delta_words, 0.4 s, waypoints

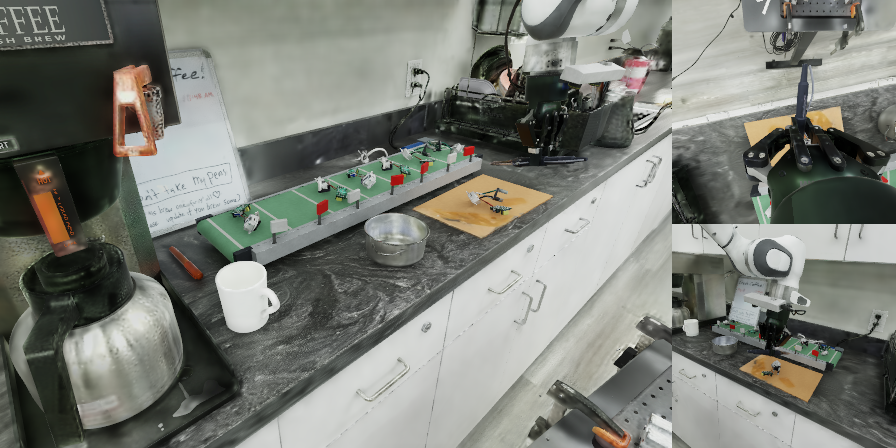R 419 284 768, 8 98 -17, -87 -2 -50, 19. Camera 425, 0 49 87, 100 1 0

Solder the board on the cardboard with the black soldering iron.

R right 36 down 72 away 91 tipaway 17 ccw 10 tipleft 10 close 19
